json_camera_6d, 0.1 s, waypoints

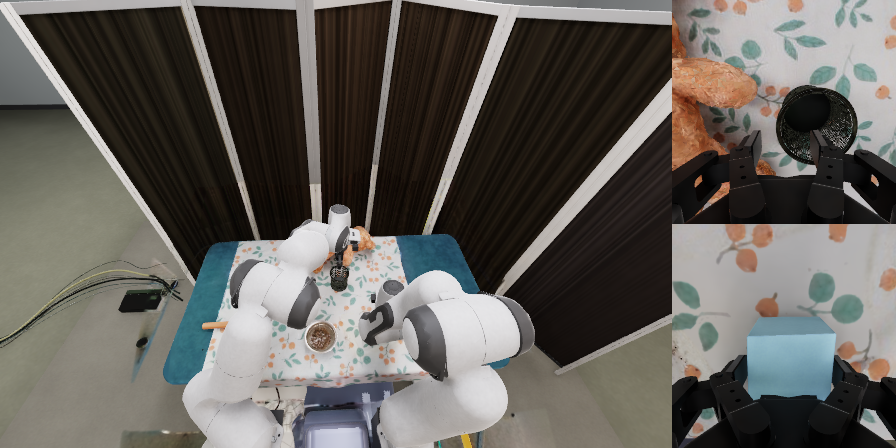R 184 437 1076, 0 71 70, 100 -3 4, 75. L 14 173 1213, 0 70 71, 4 71 -70, 45. Camera 1131, 1 -70 -71
{"right": {"position": [0.184, 0.437, 1.076], "rotation": [-0.046, -0.703, 0.710, 0.999, -0.029, 0.036], "gripper": 0.075}, "left": {"position": [0.014, 0.173, 1.213], "rotation": [0.999, -0.025, 0.025, 0.036, 0.713, -0.700], "gripper": 0.045}}

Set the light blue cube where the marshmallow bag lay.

{"right": {"position": [0.183, 0.439, 1.076], "rotation": [-0.046, -0.713, 0.700, 0.999, -0.029, 0.036], "gripper": 0.085}, "left": {"position": [0.015, 0.174, 1.216], "rotation": [0.999, -0.027, 0.038, 0.046, 0.713, -0.700], "gripper": 0.045}}
